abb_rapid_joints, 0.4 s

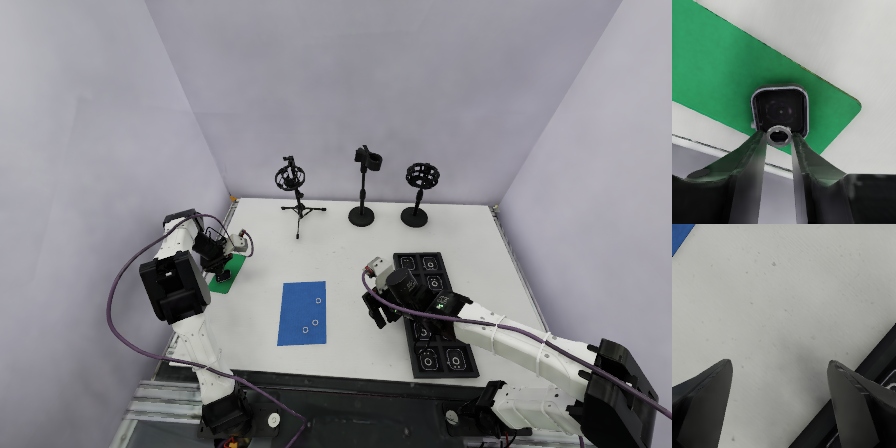R joints 45 76 50 -21 5 5, 249 -61 119, 54 44 -72, 63 -77 0, 63. L joints 22 132 114 -74 18 93, 417 456 53, 9 -29 -95, -94 -33 1, 16. Camera -77 43 832, 66 2 -75, 0 -100 -3
T_ROB_R: MoveAbsJ [45.5,76.5,50.0,-20.6,4.6,5.2], vmax, fine, tool0;
T_ROB_R: g_MoveTo 63.4;
T_ROB_L: MoveAbsJ [21.8,131.9,114.4,-74.2,18.0,92.8], vmax, fine, tool0;
T_ROB_L: g_MoveTo 16.3;

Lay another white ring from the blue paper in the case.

T_ROB_R: g_MoveTo 64.3;
T_ROB_L: MoveAbsJ [22.0,131.7,109.2,-66.9,17.8,88.7], vmax, fine, tool0;
T_ROB_L: g_MoveTo 10.8;
